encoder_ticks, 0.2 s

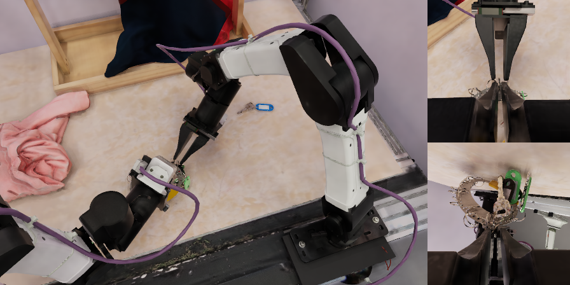R joints 25 114 75 -53 -45 67, 244 -32 84, -34 63 -70, -72 -65 -23, 13. L joints -64 96 15 77 -17 11, 216 -5 98, 68 -73 -8, -73 -66 -21, 6. Camera -118 3 724, 50 -15 -85, -30 -95 -1
2334,3350,2903,1440,1535,2805,13,1322,3146,2213,2924,1860,2168,6

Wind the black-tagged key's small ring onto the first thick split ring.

2338,3343,2898,1442,1535,2806,13,1325,3147,2213,2922,1860,2167,0
